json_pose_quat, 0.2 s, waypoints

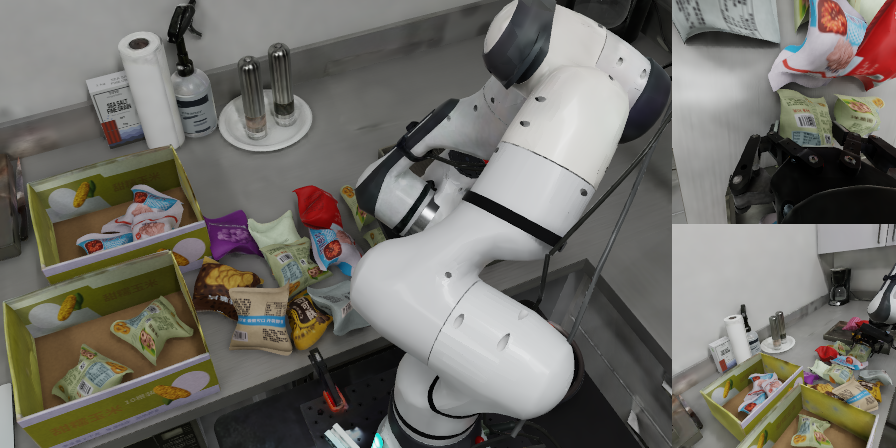R 446 -182 23, 34 16 -93, 94 1 34, 84. Camera -301 267 1103, 59 -25 -76, -40 -92 -1
{"arm": {"position": [0.446, -0.182, 0.023], "rotation": [0.066, 0.681, 0.707, 0.179], "gripper": 0.084}}

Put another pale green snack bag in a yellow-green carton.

{"arm": {"position": [0.447, -0.182, 0.026], "gripper": 0.079}}
